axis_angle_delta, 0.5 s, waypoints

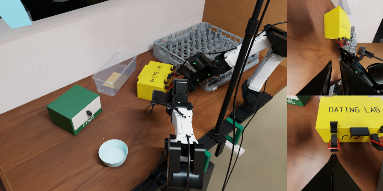R 280 -49 94, 61 35 -71, 50 -86 0, 0. L 195 83 157, 67 -52 -52, 28 -47 84, 17. Camera -356 698 881, 58 -48 -66, -63 -77 0

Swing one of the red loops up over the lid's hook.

right position: 3.2 1.8 2.4; rotation: -0.51 0.86 -0.01 20.7
left position: 0.0 0.0 0.0; rotation: -0.59 0.27 0.76 0.1; gripper: 1.8
